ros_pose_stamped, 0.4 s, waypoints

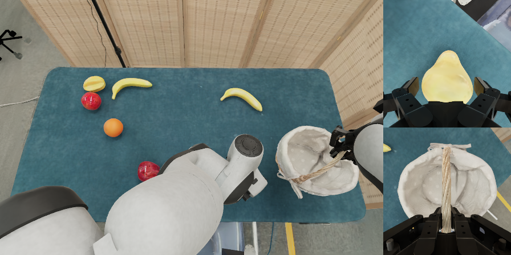R 424 -364 321, 0 0 -100, -60 -80 0, 7. L 337 -140 52, -19 -8 -98, -72 69 8, 84. Camera 238 12 851, 36 4 -93, 14 -99 1
right_pose: {position: {x: 0.4245, y: -0.3636, z: 0.3213}, orientation: {x: -0.949, y: 0.314, z: 0.000, w: 0.002}}
right_gripper: {position: 0.0069}
left_pose: {position: {x: 0.3369, y: -0.1395, z: 0.0521}, orientation: {x: 0.395, y: -0.913, z: 0.002, w: 0.102}}
left_gripper: {position: 0.0845}

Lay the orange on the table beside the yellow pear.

right_pose: {position: {x: 0.4244, y: -0.3636, z: 0.3215}, orientation: {x: -0.949, y: 0.315, z: 0.001, w: 0.001}}
right_gripper: {position: 0.0000}
left_pose: {position: {x: 0.3550, y: -0.1153, z: 0.1152}, orientation: {x: 0.394, y: -0.913, z: -0.001, w: 0.101}}
left_gripper: {position: 0.0850}
